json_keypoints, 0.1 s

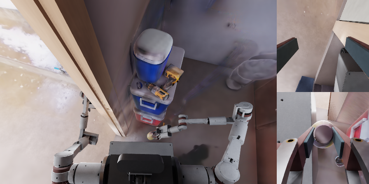R 270 -101 510, 1 55 -83, 100 -5 -2, 31. L 460 413 530, -3 2 -100, 1 -100 -2, 78. Camera 41 -2 1716, 46 3 -89, 2 -100 -2
{"right": {"points": [269.4, -167.3, 609.6, 244.8, -99.6, 510.2, 296.1, -102.0, 509.3]}, "left": {"points": [464.2, 410.8, 650.2, 461.0, 363.7, 529.4, 459.5, 461.9, 531.1]}}

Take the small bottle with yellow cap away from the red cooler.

{"right": {"points": [252.2, -162.3, 612.7, 236.6, -98.9, 511.6, 256.5, -97.2, 511.6]}, "left": {"points": [464.2, 410.6, 650.2, 460.9, 363.6, 529.4, 459.5, 461.8, 531.1]}}
